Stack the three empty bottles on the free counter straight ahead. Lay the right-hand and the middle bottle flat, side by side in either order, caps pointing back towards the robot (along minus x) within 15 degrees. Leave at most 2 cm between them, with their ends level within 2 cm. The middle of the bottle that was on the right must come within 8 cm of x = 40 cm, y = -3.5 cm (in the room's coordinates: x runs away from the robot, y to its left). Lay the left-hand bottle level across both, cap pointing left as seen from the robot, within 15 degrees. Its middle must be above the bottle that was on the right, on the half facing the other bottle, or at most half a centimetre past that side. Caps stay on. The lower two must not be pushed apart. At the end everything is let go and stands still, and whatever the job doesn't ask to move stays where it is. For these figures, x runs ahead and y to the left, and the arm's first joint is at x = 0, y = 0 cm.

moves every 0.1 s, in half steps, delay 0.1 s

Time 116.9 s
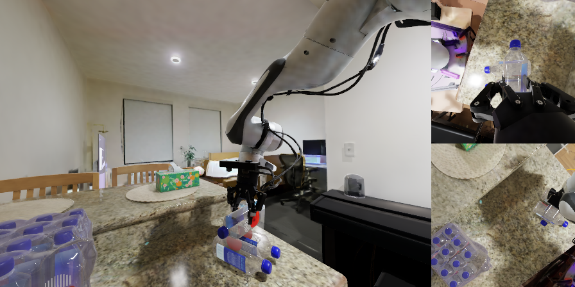C500 R515569374479594472425503566053e570448295

R502540502506498503490
R498530502507498505490
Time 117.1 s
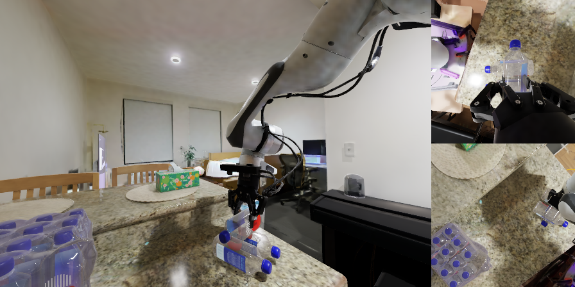C500 R516572374480594471425504566053e569449296

R496520502507498505490
R496514500507498505490
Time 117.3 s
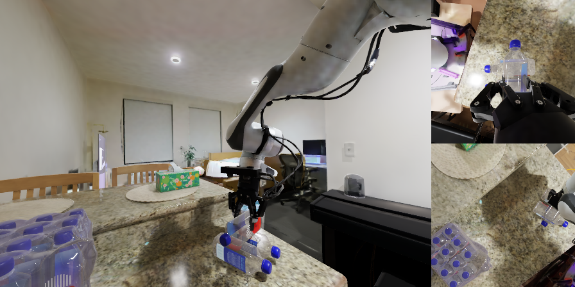C500 R516573374480594471425504566053e569449297

R494512501507498505490
R494512501507498505490
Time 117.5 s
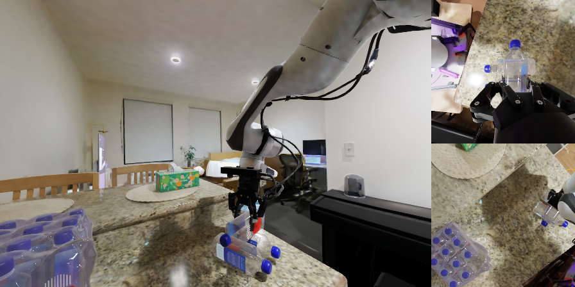C500 R516573375480594471425504566053e569449297

R494512501507498505490
R496510498505500505490
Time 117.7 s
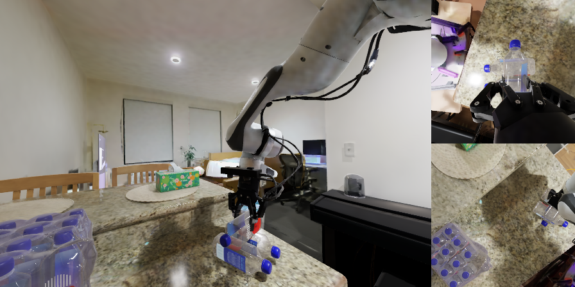C500 R516574375480594473424502565053e569449297

R498506498
hold
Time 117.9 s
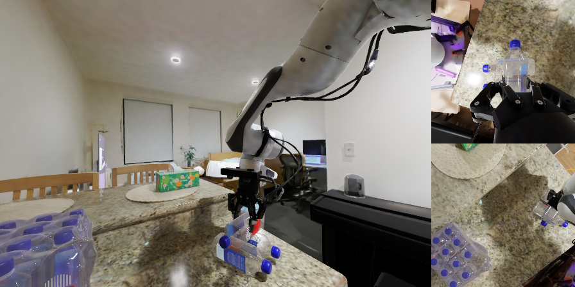C500 R515575375478594474424501565053e569449297

hold
hold
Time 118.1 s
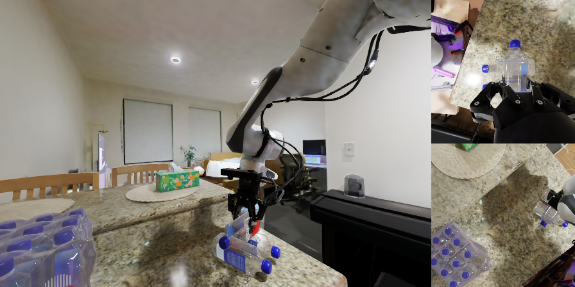C500 R515575375478594474424500565053e569449297

hold
hold
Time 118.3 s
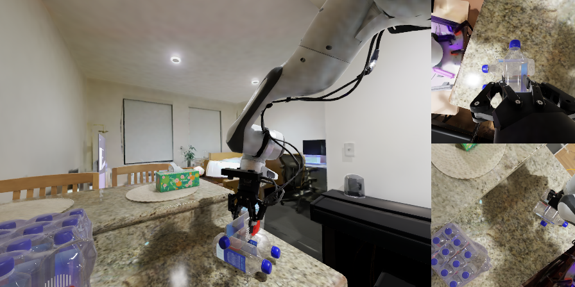C500 R515575375478594474424500565053e569449297

hold
hold
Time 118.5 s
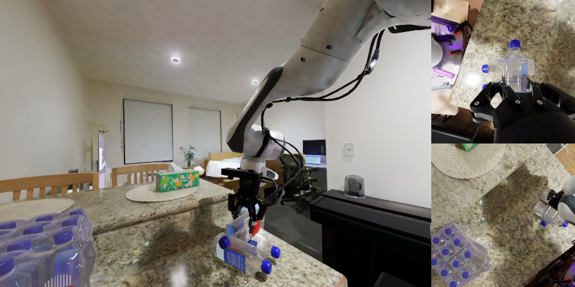C500 R515575375477594474424500565053e569449297

hold
R500496498500500500536
R500492498500500500536
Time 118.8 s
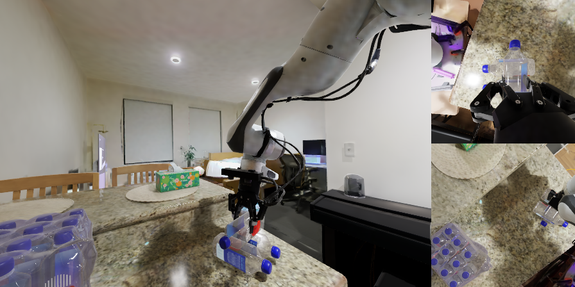C500 R515575375477594474424500566053e569449297

R500472500500500500536
R502452504500500500527
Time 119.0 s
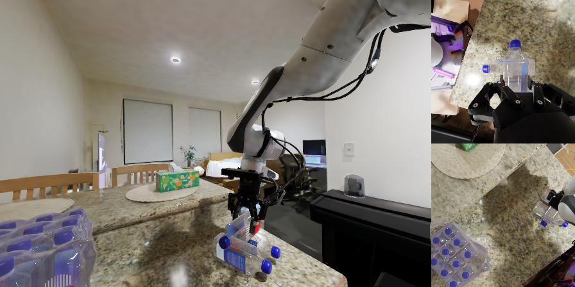C500 R515574375477594474424500566070e569448296

R517414520500498500518
R532384532498498498509
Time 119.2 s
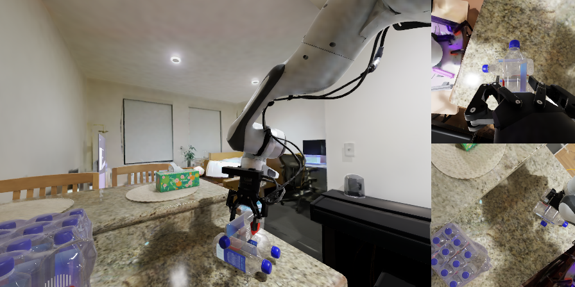C500 R515571375476594475425498566088e570448294

R541362543
R546356547495500495500
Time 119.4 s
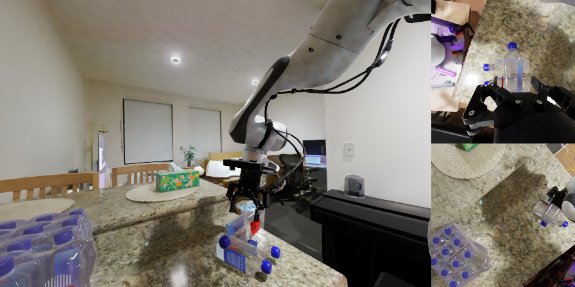C500 R517562378475594476424497565088e572448291

R536386534495500495500
R524420519495500493500
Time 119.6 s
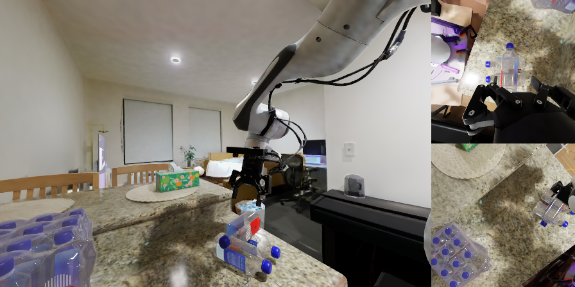C500 R520552381474594476424495565088e573448289

R515458508495500491500
R512482503493500491500
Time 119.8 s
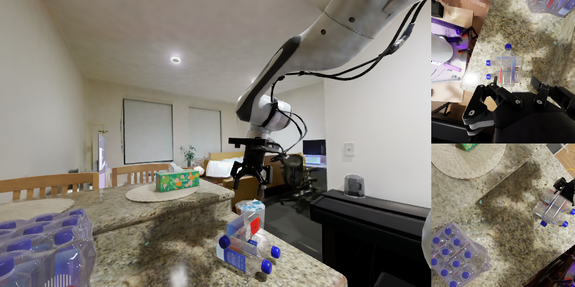C500 R520548382474594477424495565088e574448288

R512490501493502491500
R512492503493502491500
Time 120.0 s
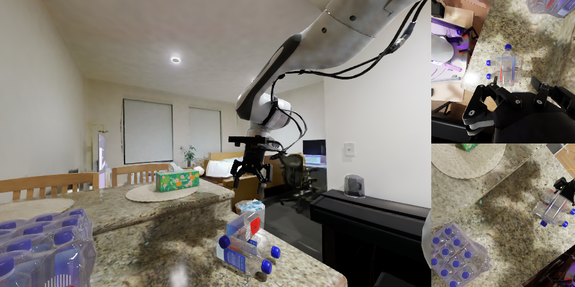C500 R520548382474594476424495565088e574448288

R510492503493502491500
R510492503493502491500
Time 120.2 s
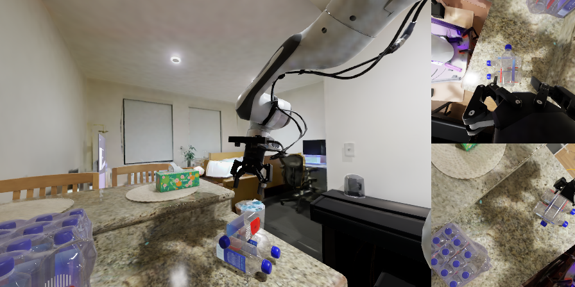C500 R521548382475594476424496565088e574448288

R509492505495502493500
R505496507497500494500
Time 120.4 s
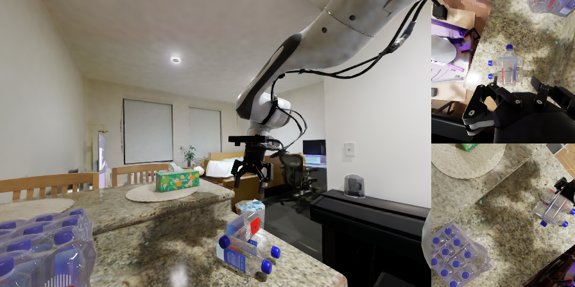C500 R522547381476594475424498565088e574448288

R501500506
R496502502
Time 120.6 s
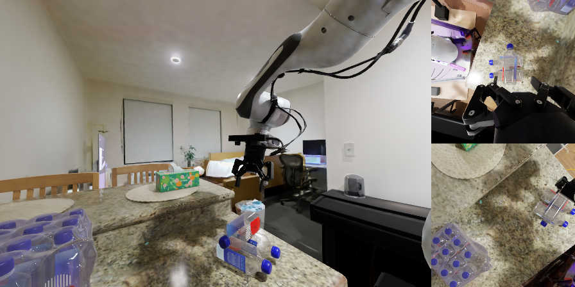C500 R522547382477594474424500565088e574448289

R496504500
hold
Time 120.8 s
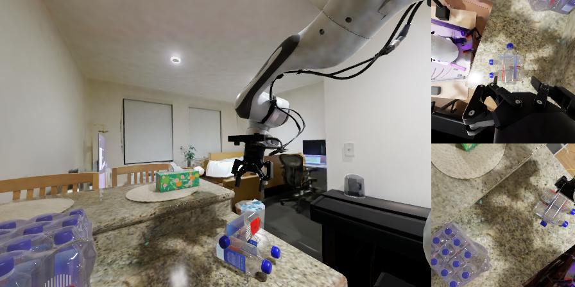C500 R522547382478594474424500565088e574448290

hold
hold
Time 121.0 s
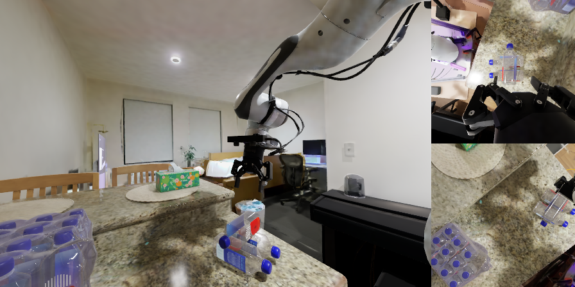C500 R522547382478594474424501565088e573448290

hold
hold
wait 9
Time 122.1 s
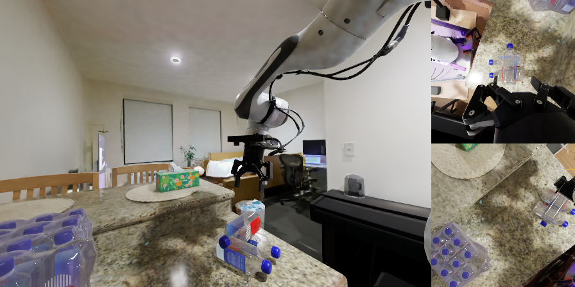C500 R522547382478594474424500565088e574448290

hold
hold
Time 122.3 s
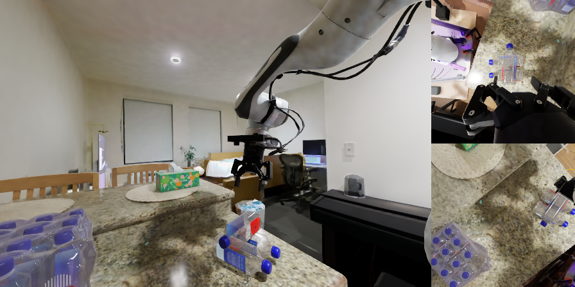C500 R522547382478594474424500565088e574448290

done
